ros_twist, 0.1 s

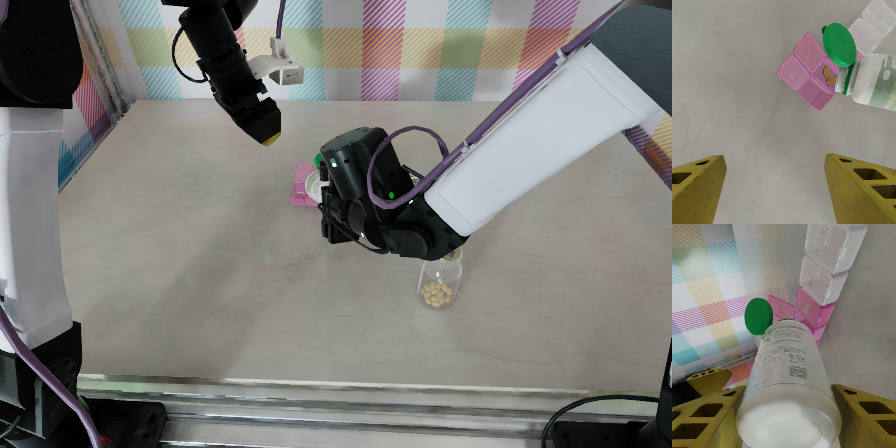R 330 44 85, 81 38 -44, -46 -5 -88, 49. L 426 162 132, 15 -23 -96, -81 -58 1, 63. Camera -150 5 479, 72 5 -69, 5 -100 -1

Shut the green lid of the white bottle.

right_twist: {linear: {x: 0.002, y: 0.000, z: 0.005}, angular: {x: 0.00, y: 0.00, z: 0.00}}
right_gripper: {position: 0.039}
left_twist: {linear: {x: 0.000, y: 0.000, z: 0.000}, angular: {x: 0.00, y: 0.00, z: 0.00}}
left_gripper: {position: 0.062}
